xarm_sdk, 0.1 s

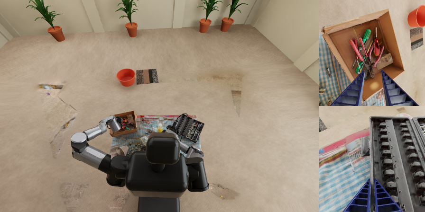R 480 -177 30, 68 -37 -64, -47 -88 0, 9. L 442 387 189, 45 21 -87, 89 -10 44, 36. Camera -99 -11 1308, 56 1 -83, 2 -100 0
right.set_servo_cartesian([480.3, -177.4, 30.3, 179.8, -50.2, -28.2])
right.set_gripper_position(77)
left.set_servo_cartesian([442.1, 387.1, 188.8, 153.1, -13.5, 90.4])
left.set_gripper_position(294)

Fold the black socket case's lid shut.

right.set_servo_cartesian([480.3, -177.5, 33.0, 181.4, -50.2, -29.4])
right.set_gripper_position(37)
left.set_servo_cartesian([442.2, 387.1, 188.8, 153.2, -13.5, 90.4])
left.set_gripper_position(296)
